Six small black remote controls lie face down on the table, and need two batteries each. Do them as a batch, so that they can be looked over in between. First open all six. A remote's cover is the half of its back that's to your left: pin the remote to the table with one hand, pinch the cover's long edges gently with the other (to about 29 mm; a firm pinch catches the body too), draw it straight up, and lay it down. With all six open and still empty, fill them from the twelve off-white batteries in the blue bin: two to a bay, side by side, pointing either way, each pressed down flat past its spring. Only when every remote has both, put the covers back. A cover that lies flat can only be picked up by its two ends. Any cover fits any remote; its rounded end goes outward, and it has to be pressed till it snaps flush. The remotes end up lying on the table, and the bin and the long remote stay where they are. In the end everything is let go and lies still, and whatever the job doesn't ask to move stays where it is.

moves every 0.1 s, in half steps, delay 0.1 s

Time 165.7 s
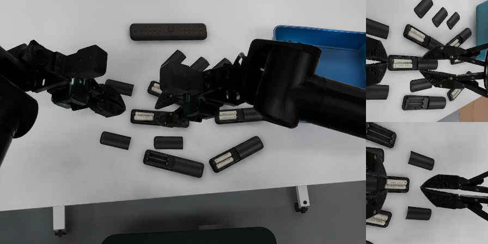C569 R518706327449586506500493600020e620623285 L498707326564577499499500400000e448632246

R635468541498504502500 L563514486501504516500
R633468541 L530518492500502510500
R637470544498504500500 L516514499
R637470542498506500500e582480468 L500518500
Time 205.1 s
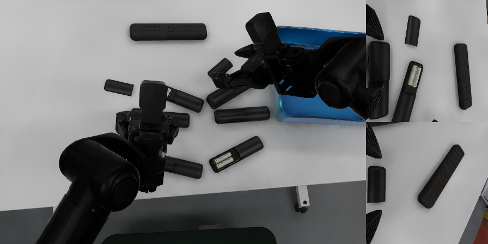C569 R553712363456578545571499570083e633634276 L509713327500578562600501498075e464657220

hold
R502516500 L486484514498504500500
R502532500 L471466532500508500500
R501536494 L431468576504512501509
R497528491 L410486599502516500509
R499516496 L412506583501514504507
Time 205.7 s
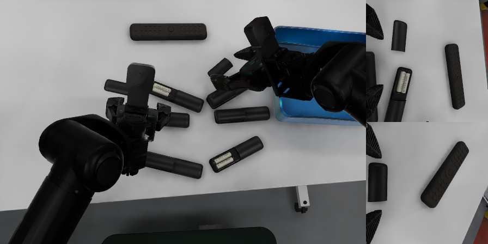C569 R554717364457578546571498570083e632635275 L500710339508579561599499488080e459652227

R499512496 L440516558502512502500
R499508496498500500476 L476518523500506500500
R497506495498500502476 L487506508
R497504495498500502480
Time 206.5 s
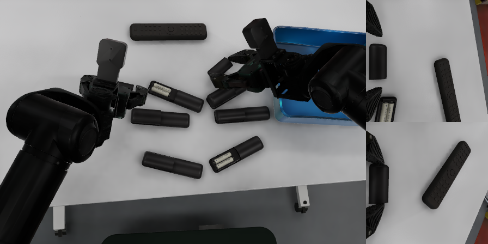C569 R553718364456578545571499570065e633635275 L492712346510578562599500483083e455647233

R500504498500500500505
R500504498
R500504498
R500502498
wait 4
R500472498 L500514500
R500442498 L500528500
R502422464502506500500 L503532496
R499414427506512503500 L505524497
R495450378501512504500 L502514498
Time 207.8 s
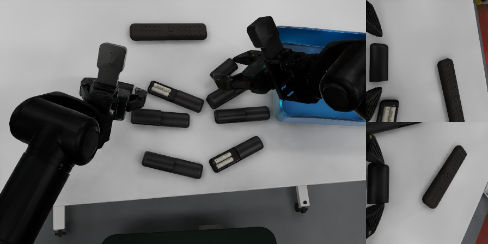C569 R554709357459579546574499567065e637636273 L492717346510578562599501483083e456647233

R499478362502514502500 L502508498
R498492354502516502500e534566402 L502504498500500500476
R498494354501516504500e525562395 L502502498500500500476
R498496358499516504500 L500502498500500500481
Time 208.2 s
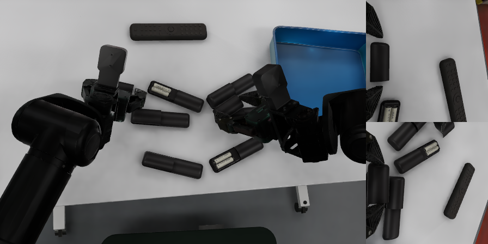C569 R555706329465578551581498559065e646646257 L492718346510578562599501483074e456648233

R501498365500516502500 L500502500500500500492
R497512402499512504500 L502502498498500500495
R498528437499508504500 L500502498498500500495
R503518478502506500500 L500502498500500500495
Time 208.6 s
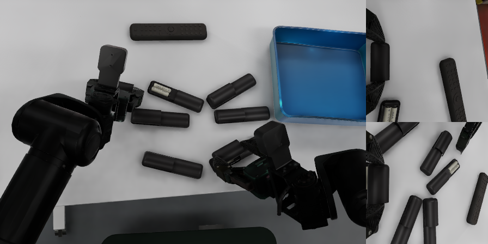C569 R555709304469578554587499550065e650653240 L492718346510578562599500483065e456648233

R501502496 L500502500500500500505
R500490512 L500502498
R500490512
R500490512
R500490512
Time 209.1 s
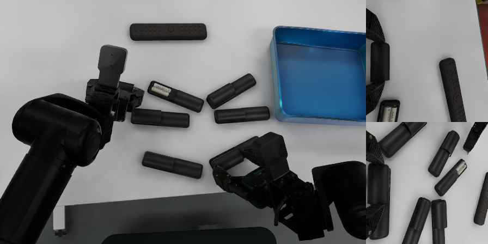C569 R555711302470579554587499550065e650654237 L492718346510578562599500483065e456648233

R501492508
R499494506
R501498504
hold
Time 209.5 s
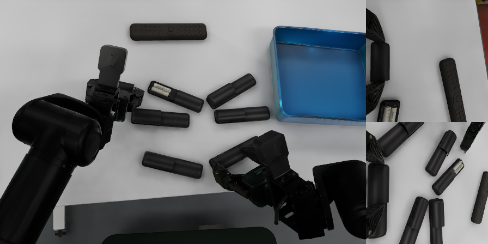C569 R555709304470578555587499549065e650654237 L492718346510578562599500483065e456648233

hold
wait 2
R500510502 L502476500
R498518502 L504452499
R498520498 L543438507504508501500
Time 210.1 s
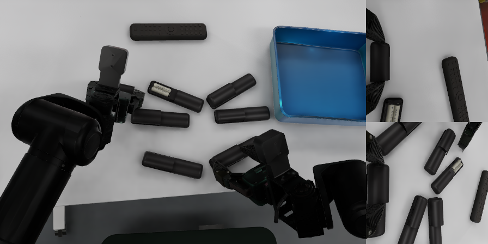C569 R555711305470578556587498549065e650654237 L493716344510580559598500483065e457648234

R497516495 L583436511506514501500
R497512493 L614456506504518499500
R497510493 L616472506505518497500
R497508495498500500514 L588492506502514498500
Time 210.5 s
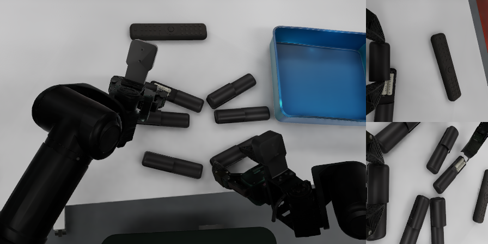C569 R555713305470578556587498549065e650654237 L512709343517579558596501471065e460649237

R496508497498500500510 L560504507504512499500
R494504497498500500508 L525502510504506501500
R496502497 L507496507
R496500497 L500488512
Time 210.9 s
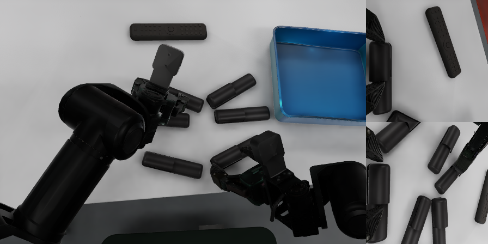C569 R555714305470578555587499549074e650654237 L519711343520579558594501466065e463650240

L500490510
L500490510
L500490510
L499492508
L499494506
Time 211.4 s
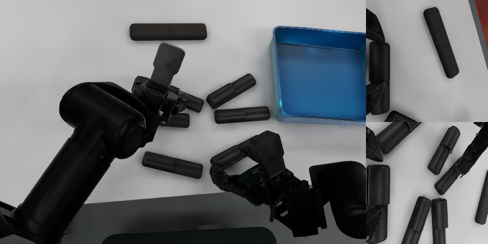C569 R555714304470578555587499549074e649654237 L519710343520579558594501466065e463650240

L499496504
hold
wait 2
R502478500500498500500 L500508502
R504454501500494500500 L500518502
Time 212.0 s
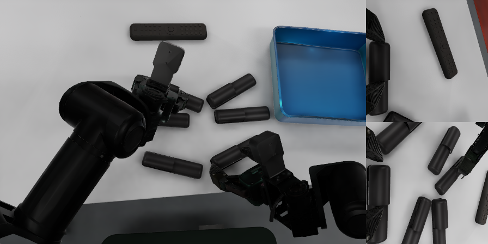C569 R555713304470579554587499549074e650653238 L519710344520578559594501467065e463650240

R505460507502470498500 L503522496
R505484507501448496500 L503520494
R511496510501438492460 L503514494
R509494509502436490460 L501512494
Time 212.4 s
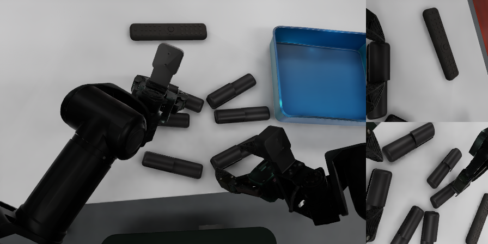C569 R554708302457580543571499571072e655647245 L519712345520578559594502467065e464650240

R511496510502436490460 L503510496498500500514
R509496509501436492465 L502510498498500500510
R511498508502436490478 L502508498498502500508
R509498507502436490487 L502504498
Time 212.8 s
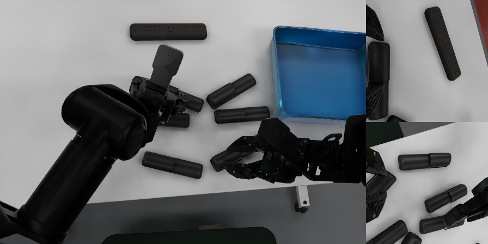C569 R554708302446582519530498595024e660634258 L519714345520578559594501467074e464650240

R509498507499434492495
R511500508499434492500 L498504498
R511502510501440492500 L498504498
R507502505501446492500
